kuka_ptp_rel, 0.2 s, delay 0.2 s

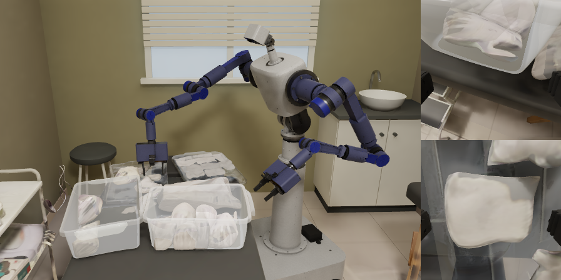R joints -1 106 75 -14 14 77 -56, 647 -51 57, 2 14 -99, 96 -27 -2, 82. L joints 101 90 -75 -138 21 51 -13, 308 435 126, 81 2 -58, 2 -100 -1, 82. Camera 976 1681 863, -32 -88 -34, -94 34 0

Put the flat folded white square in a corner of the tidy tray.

R: PTP_REL {A1 -0.39, A2 0.34, A3 4.27, A4 -0.11, A5 -4.27, A6 -0.17, A7 -0.38}
